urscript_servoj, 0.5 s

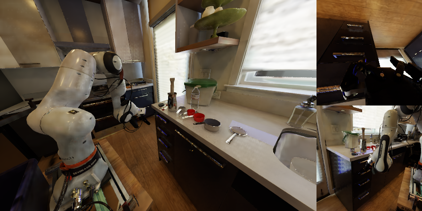R joints 27 37 3 -143 30 215 8, 509 172 -147, 54 1 -84, 13 99 10, 88. Camera 54 -466 379, 64 65 -41, 69 -72 -7
servoj([0.4671, 0.6417, 0.0566, -2.4995, 0.5245, 3.7592, 0.1352])
rq_move(0)

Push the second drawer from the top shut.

halt
